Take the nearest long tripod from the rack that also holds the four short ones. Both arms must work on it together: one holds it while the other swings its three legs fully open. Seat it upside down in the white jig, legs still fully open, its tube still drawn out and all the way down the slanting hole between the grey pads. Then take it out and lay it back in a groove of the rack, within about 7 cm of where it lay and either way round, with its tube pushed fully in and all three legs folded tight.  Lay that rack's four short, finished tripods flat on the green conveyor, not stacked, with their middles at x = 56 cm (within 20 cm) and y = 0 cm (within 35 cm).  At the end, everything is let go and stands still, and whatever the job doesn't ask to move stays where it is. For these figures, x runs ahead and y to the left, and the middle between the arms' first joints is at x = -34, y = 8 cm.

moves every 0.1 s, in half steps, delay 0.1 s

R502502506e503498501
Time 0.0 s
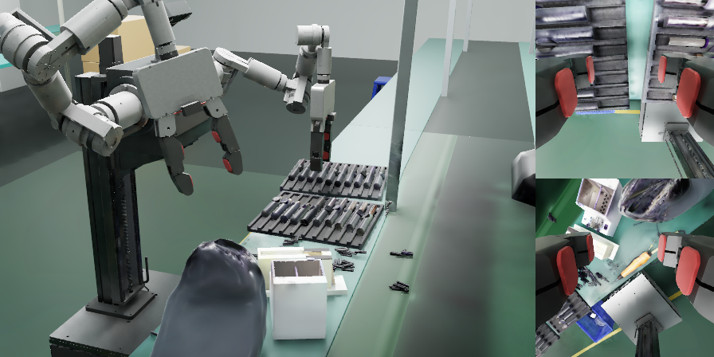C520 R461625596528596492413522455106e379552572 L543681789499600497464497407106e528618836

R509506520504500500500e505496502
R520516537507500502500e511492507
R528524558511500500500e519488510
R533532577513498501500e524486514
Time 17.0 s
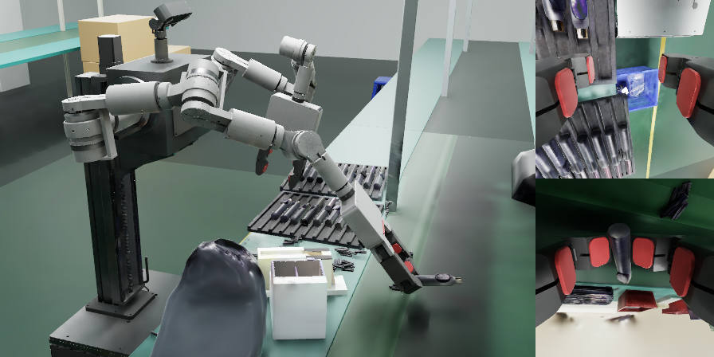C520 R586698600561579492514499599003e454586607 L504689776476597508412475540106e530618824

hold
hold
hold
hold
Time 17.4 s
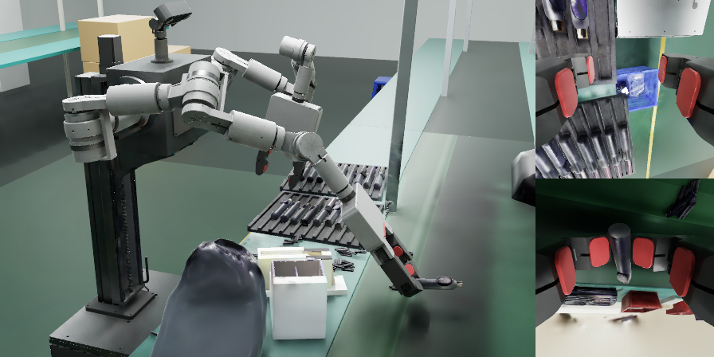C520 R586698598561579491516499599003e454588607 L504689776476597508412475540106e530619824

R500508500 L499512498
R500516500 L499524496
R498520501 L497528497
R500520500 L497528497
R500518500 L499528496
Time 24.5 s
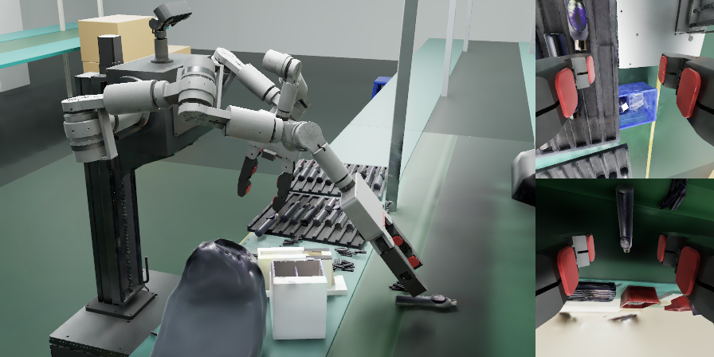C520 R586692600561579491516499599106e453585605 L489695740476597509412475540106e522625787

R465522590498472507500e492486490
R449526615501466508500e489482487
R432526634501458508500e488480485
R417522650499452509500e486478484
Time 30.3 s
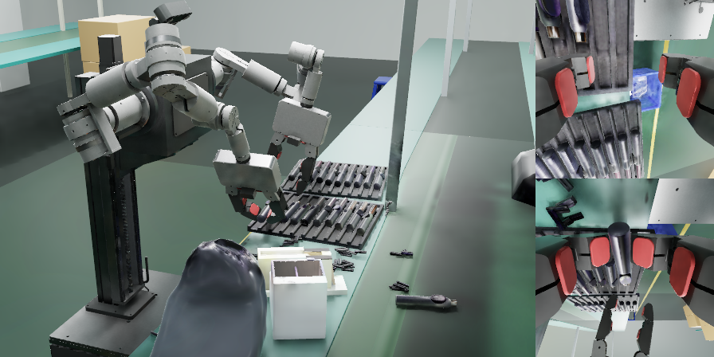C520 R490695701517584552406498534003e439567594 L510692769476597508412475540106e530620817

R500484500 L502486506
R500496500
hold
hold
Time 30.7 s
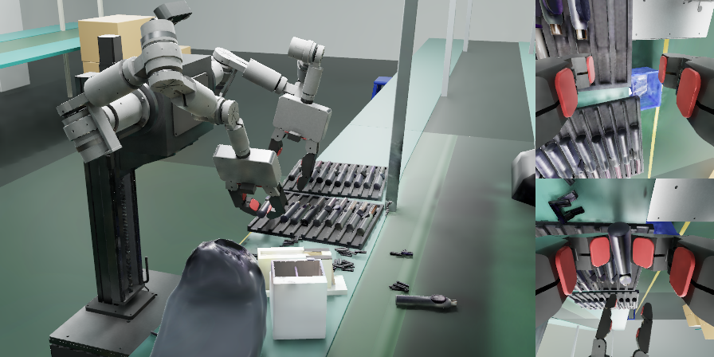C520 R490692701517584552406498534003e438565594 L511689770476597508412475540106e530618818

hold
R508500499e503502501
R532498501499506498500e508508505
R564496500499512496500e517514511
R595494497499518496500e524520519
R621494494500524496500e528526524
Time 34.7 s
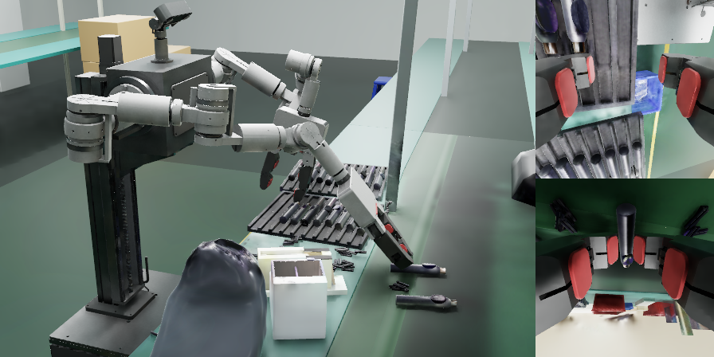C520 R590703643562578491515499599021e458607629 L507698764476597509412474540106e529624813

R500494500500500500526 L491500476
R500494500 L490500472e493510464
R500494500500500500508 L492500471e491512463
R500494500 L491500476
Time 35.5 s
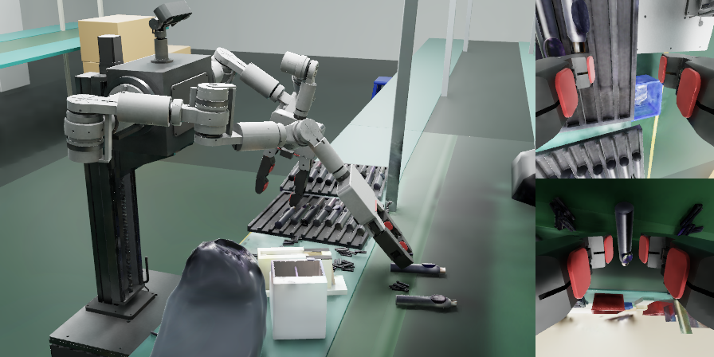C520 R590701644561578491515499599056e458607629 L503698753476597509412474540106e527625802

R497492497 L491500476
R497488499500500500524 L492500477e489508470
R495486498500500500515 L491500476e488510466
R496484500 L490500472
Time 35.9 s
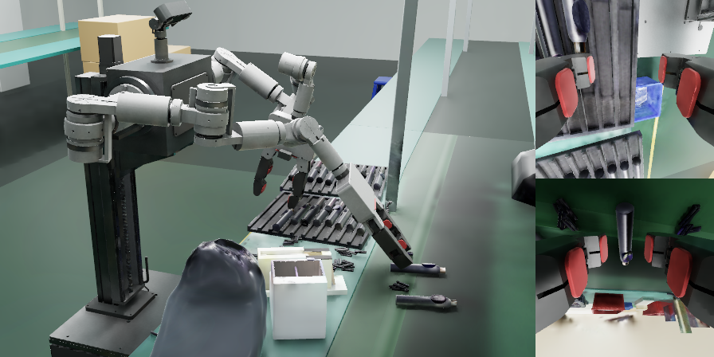C520 R588700644561579492515499599070e458606627 L502698748476597509412474540106e525625797

R497484497 L490500472
R497486499 L491500476
R496486500499500498540 L492500477
R496486500499500498533 L492500479
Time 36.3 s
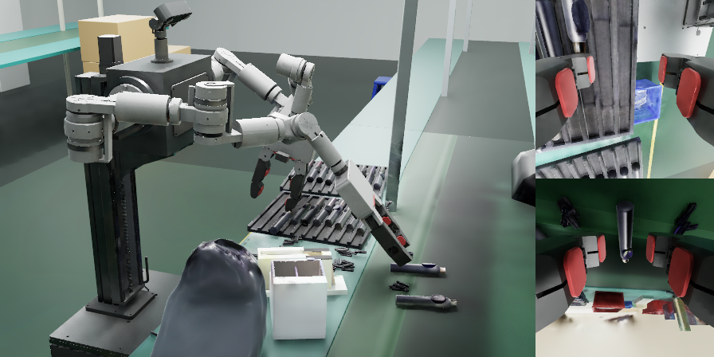C520 R587697644561579492515499599083e458605625 L499698743476597509412474539106e524625792

R495488498500500500516e500508494 L493500481
R497488499e499508498 L494500483
R499488496 L494500485
R497490499 L495500487
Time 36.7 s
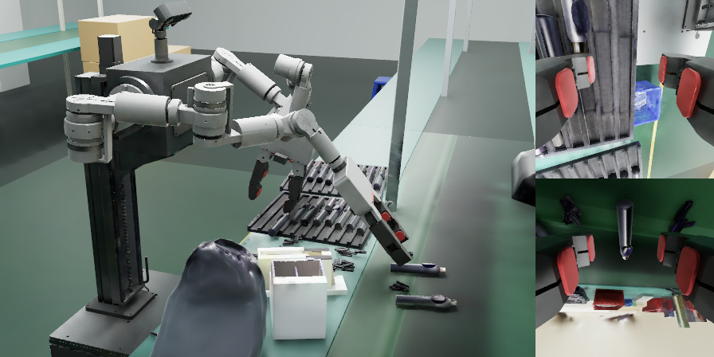C520 R587695644561579492515499599106e458605623 L498698740476597509412474540106e523624789

R497490499 L495500487e491504482
R499490498 L496500489e491504482
R499490498 L497500491
R496482500 L500492496
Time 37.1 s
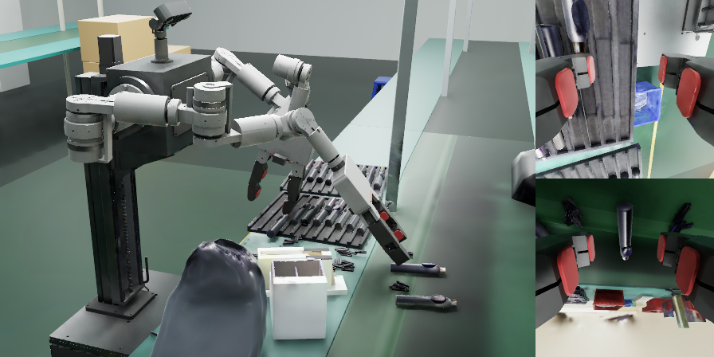C520 R586694644561579492515499599106e458605621 L497698737476597509412474540106e521625786

R489474500 L503482501
R489470500 L502478506
R495482498e499500496 L501486504
R501492497 L501496502
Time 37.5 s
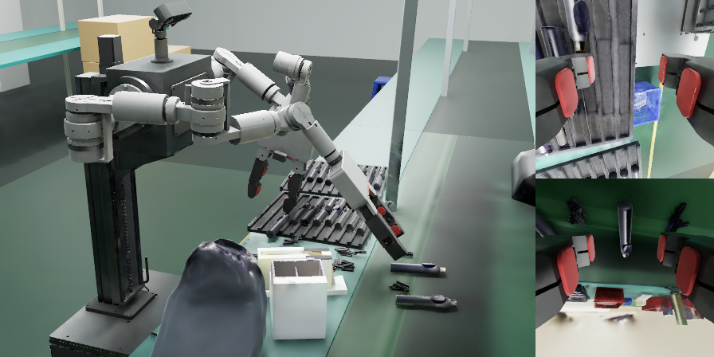C520 R584690644561579492515499599106e458603619 L498695737476597509412474540106e522623785

R503496497
R501496497
R501494497
R502496499
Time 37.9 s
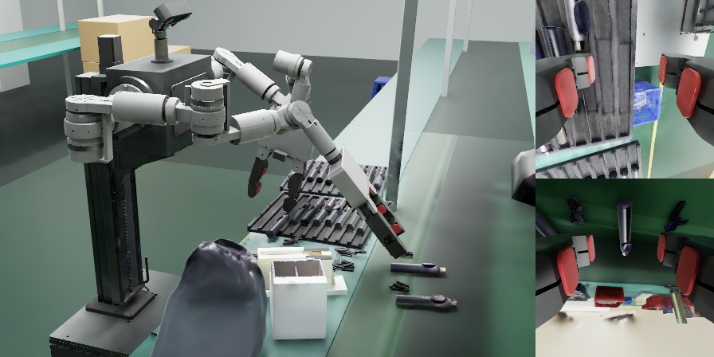C520 R584689644561579492515499599106e458603619 L498695737476597509412475540106e522623785

R502498499
hold
hold
R500496506498498501500e501498502
R498492529497486499500e499492492
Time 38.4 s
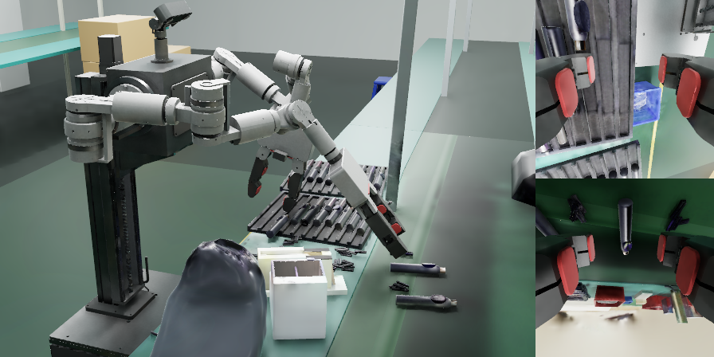C520 R584689644561579491515499599106e458603618 L498695737476597509412475540106e522623785

R489486557497470499500e496486472
R477484581496456500500e493480462
R459484596492446501500e488474455
R434488610492438501500e486468450
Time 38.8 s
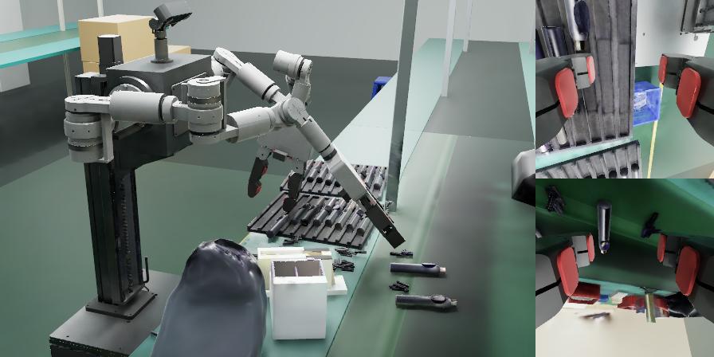C520 R580687658562578504490502599106e456600612 L498695737476597509412475540106e522623785

R405496612492434501500e479464442
R375506606490432502500e475462439
R349514598491432503500e471462438
R330520584493434505500e467462440
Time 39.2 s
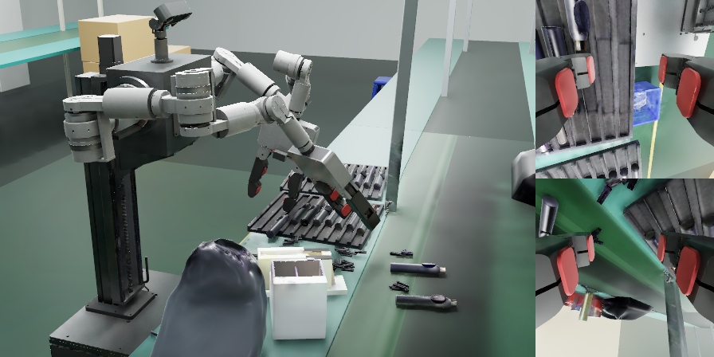C520 R557687681553580528444509582106e452593601 L498695737476597509412475540106e522623785

R318524567496438506500e464464443
R319524552498444505500e464468447
R331520539500452506500e467474457
R356516525500462506500e470478466
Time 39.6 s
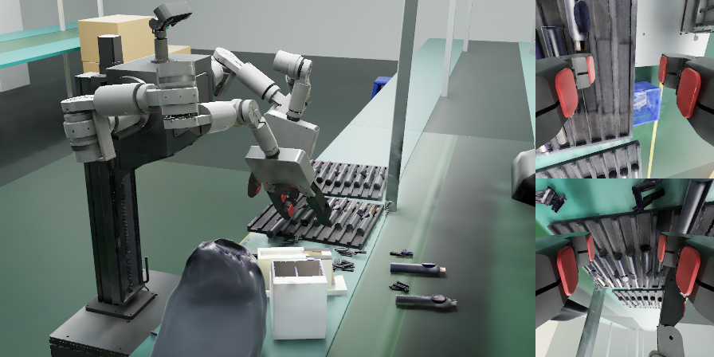C520 R519692695533583545413508549106e445586590 L498695737476597509412475540106e522623785

R391510517501474504500e478484476
R435504509501486502500e486490484
R475500503e494496496
R496500500
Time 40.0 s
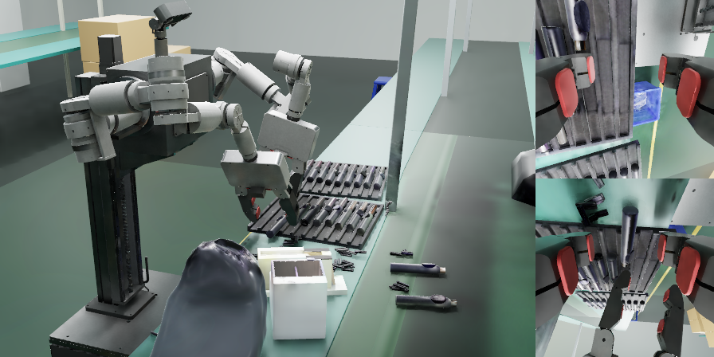C520 R499694698523584550406505534106e441583585 L498695737476597509412475540106e522623785

hold
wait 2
R497508499500500500493 L505498509
R499516498500500500493 L513494517
R499520496500500500487 L516494520
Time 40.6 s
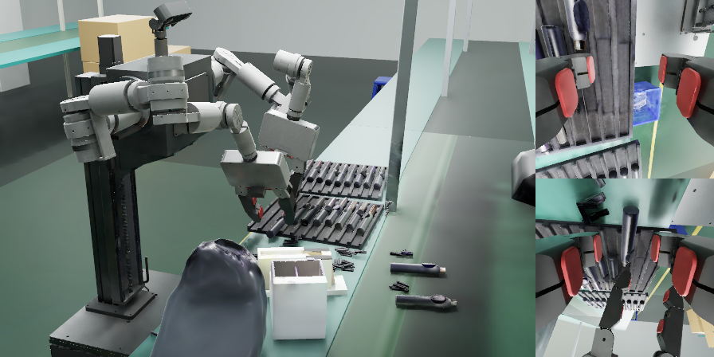C520 R500694698523584550406506534095e441583585 L498695738476597508412474540106e522623786

R497522497500500500487 L516494520
R499522498500500500487 L514494520
R500522500500500500487 L514494520
R500520500 L514496520
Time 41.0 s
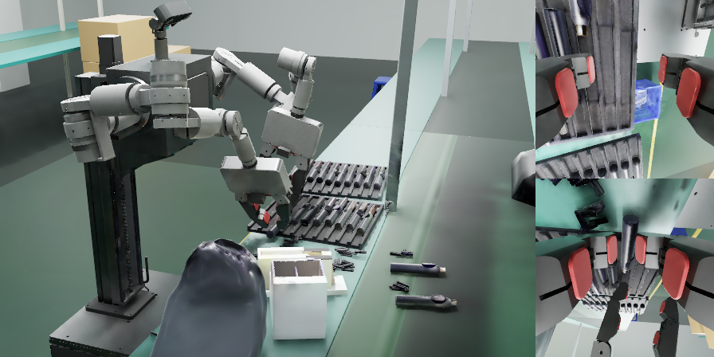C520 R499699697523584550406506534055e441585584 L501693742476597509412474540106e524622790

R500520500500500500487 L515496518
R500520500500500500487 L513496519e509488520
R500516500500500500487 L513496519e509488520
R500510500500500500487 L513498519
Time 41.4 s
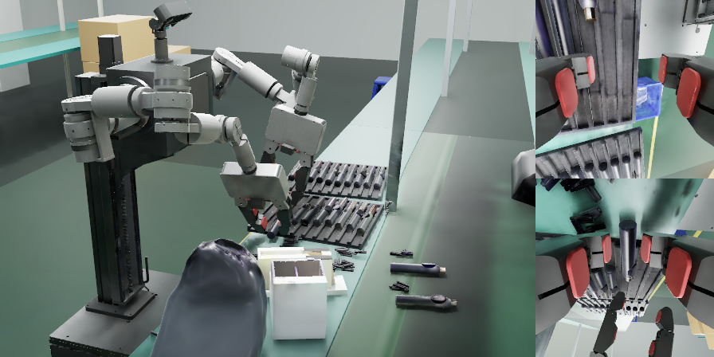C520 R499703697523584550406506534050e442587585 L504692746476597509412474540106e525622793

R500506500500500500487 L513498519
R500504500500500500487e501490504 L513498519
R500502500500500500492e500488504 L513498519
R501502502500500500487 L513498519
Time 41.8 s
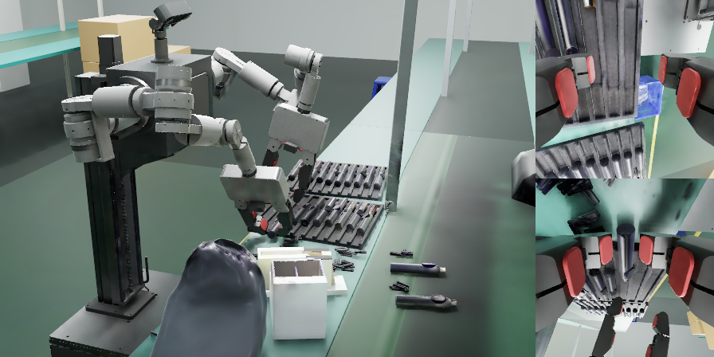C520 R499704697523584550406506534035e442588585 L507692749476597509412475540106e526621797

R501502502500500500492 L513498519
R501504502 L513498517
R501506504 L513500517e508488521
R501496504 L516500520e509486524
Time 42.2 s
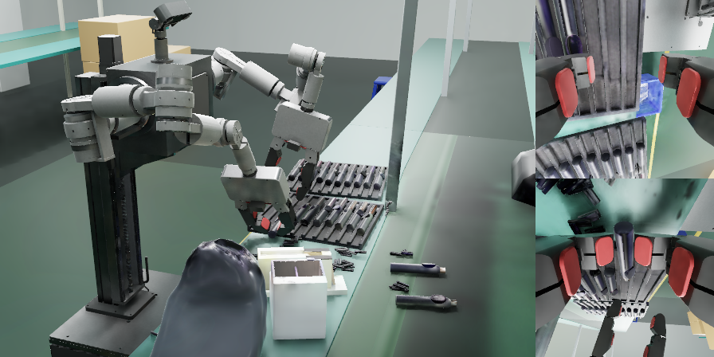C520 R499705697523584550406506534008e443587586 L510692754476597509412474540106e527621800

R501486502 L516500522
R498484501 L517500524
R500484500 L516500522
R500490500 L509500514
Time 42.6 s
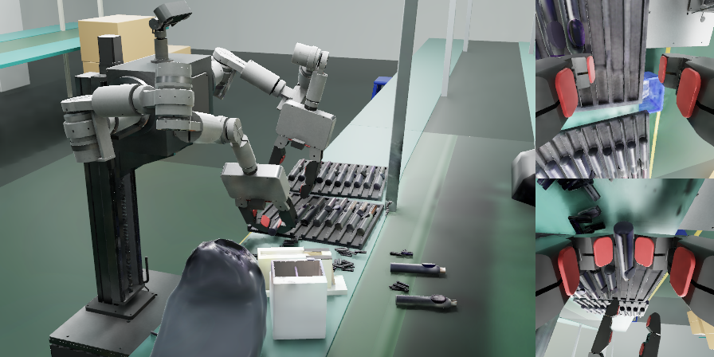C520 R499703698523584550406506534005e443586586 L513692758476597508412475540106e529619805

R500488500 L509502512
R499484498 L509502514
R500480500 L510502516
R500482500 L509502514
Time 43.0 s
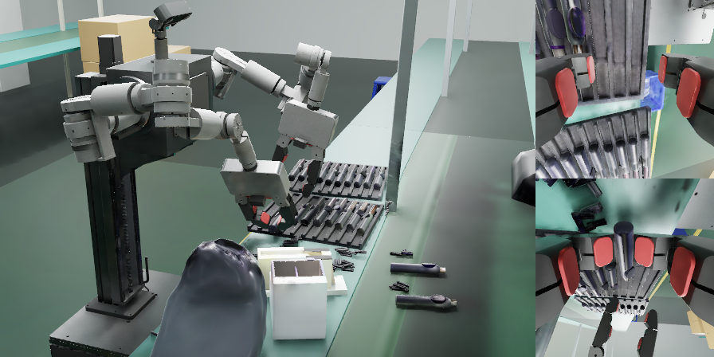C520 R499700697523584550406506534005e442584586 L515692761476597509412475540106e529619808

R500486500 L509502514e504490516
R500488500e497482503 L509502512e504488516
R500488500e497482503 L508502510
R500488500 L505502509
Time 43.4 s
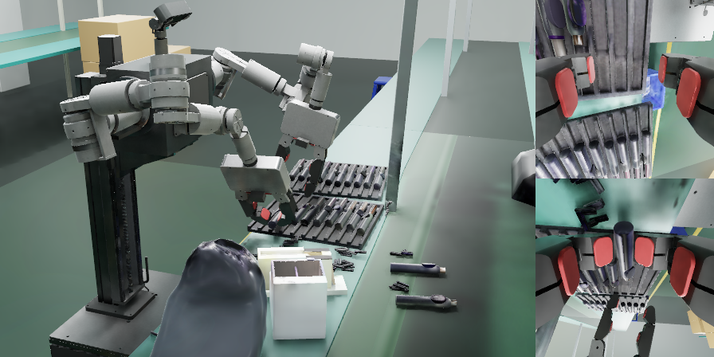C520 R500697697523584549406506534005e441582586 L517692763476597509412475540106e530619811

R500490500 L505502507
R500492500 L505500507
R500484500 L505488507
R500476500 L505478509
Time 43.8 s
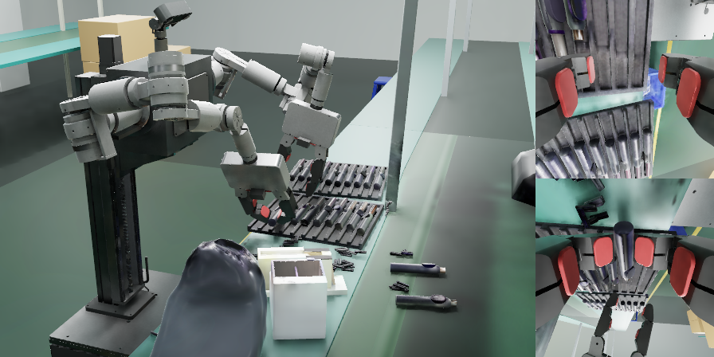C520 R499695697523584549406506534005e441580586 L518692765476597509412475540106e530618812

R500474500 L503478509
R500486500 L502488506
hold
hold
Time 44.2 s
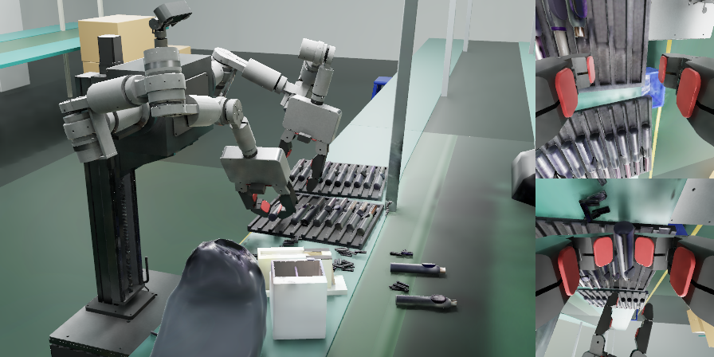C520 R500691697523584550406506534005e440578586 L519689766476597509412475540106e530616813

hold
R512500498500502500500e503504501
R544498492500512500500e509512507
R587494481499524498500e518520515
R622494468499536498500e525530521
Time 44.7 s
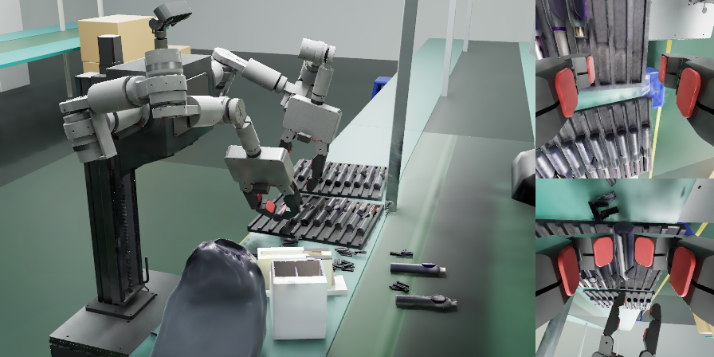C520 R506690696526584548409506540005e441580587 L519689766476597509412475540106e530616813

R649492454499548498500e531540527
R662494436501558497500e533546533
R665496416504564499500e533552537
R657502393504570500500e532556540
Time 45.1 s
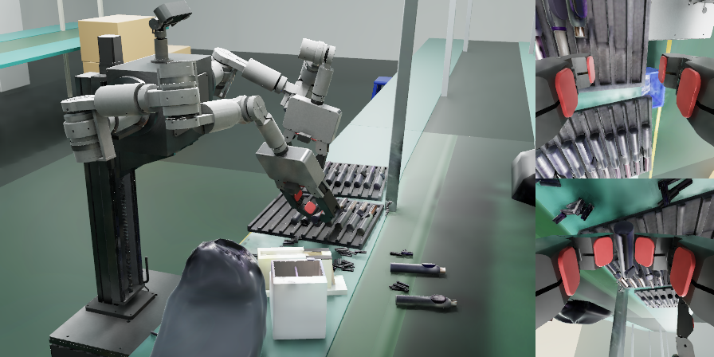C520 R538689684543583535430507571004e447588593 L519689766476597509412475540106e530616813

R639510379505576502500e529556543
R612520369507576502500e525554544
R581528366507572502500e518552538
R553532372506566504500e516546537
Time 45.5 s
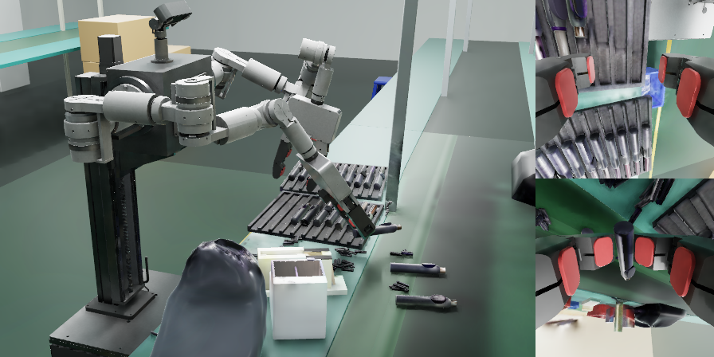C520 R565691659556582511477502597004e453599601 L519689766476597509412475540106e530616813

R530532391504556505500e513538536
R513528419503542503500e507528525
R503520450501524502500e502518512
R499508481500508500500e501508504
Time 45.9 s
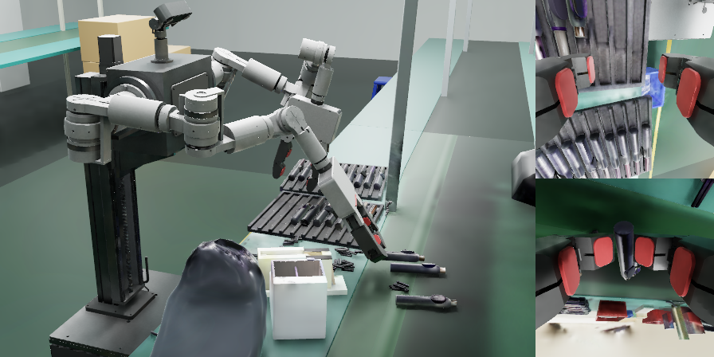C520 R571697637554584493514499599004e455606607 L519689766476597509412475540106e530616813

hold
hold
hold
hold
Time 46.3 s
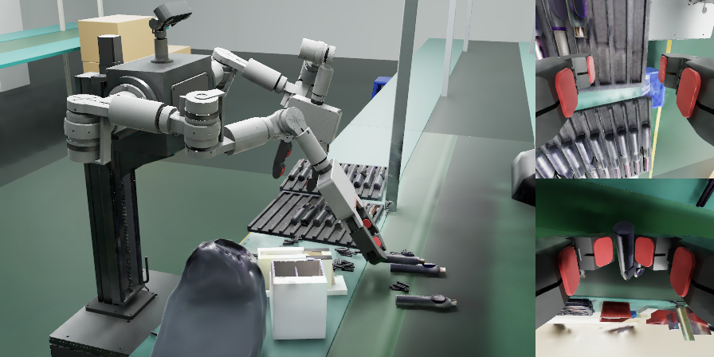C520 R571697637554584493515499599004e455607607 L519689766476597509412475540106e530617813

hold
R500506500 L499512496
R500514500 L500524494
R500516500 L500528494
R500516500 L500528494
R500516500 L499528492
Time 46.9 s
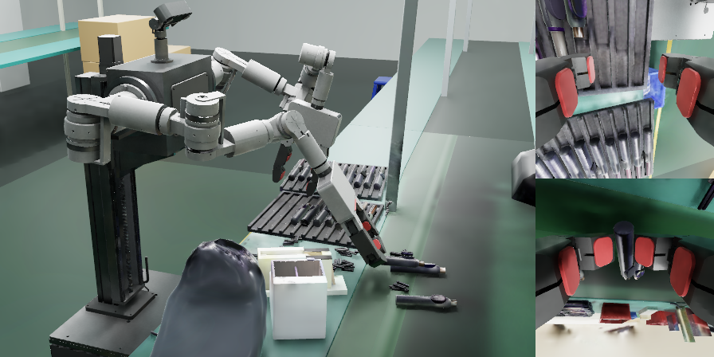C520 R571699637554584493515499599004e455608607 L518692766476597509412474540106e530618813

R500510500 L500518496
R500516500 L500514494
R501524502 L497518491
R500518500 L497512492
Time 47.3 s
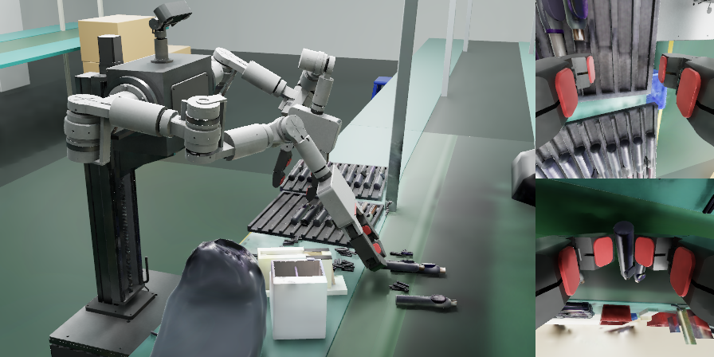C520 R571702637554584493515499599004e455610607 L518697765476597509412475540106e529621813

R500504500500500500519 L495504487
R500498500500500500519 L492502477
R500496500500500500510 L490500472
R500496500500500500510 L490500472
